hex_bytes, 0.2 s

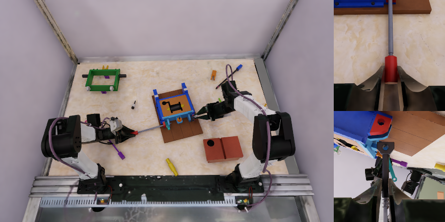R 115 844 447, -65 75 11, 25 35 -91, 9. L -198 922 401, 95 20 25, 26 -2 -97, 18. Camera 945, -3 87 49, 100 3 0

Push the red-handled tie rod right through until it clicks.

800800800800800800FFF8468017F37FF786804D31
